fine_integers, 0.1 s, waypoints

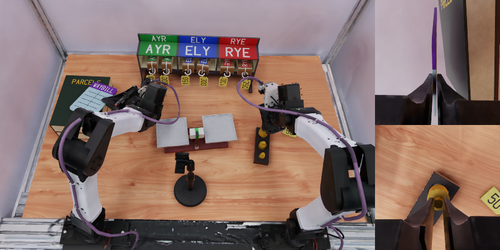R 356 -246 77, 53 22 -82, 38 -93 0, 13. L 405 301 148, 58 79 -20, -13 -14 -98, 4. Camera -164 16 965, 50 1 -86, 2 -100 0
35569,-24550,7668,-28331,-5578,-8948,1261,40491,30059,14757,-16919,5804,-4451,367

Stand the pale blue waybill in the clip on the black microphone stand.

35439,-24534,6654,-28377,-5608,-8859,0,40476,29980,14753,-16921,5868,-4465,0
